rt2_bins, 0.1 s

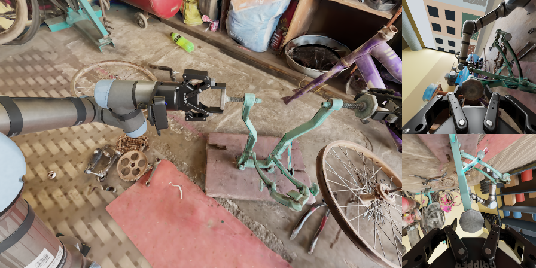R 591 -275 407, -26 97 1, -94 -25 22, 76. L 499 68 407, 27 -96 -1, -21 -5 -98, 69. Camera 152 4 751, 54 19 -82, 33 -94 -1

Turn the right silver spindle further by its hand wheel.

0 128 128 128 131 116 128 34 128 128 128 118 163 127 54
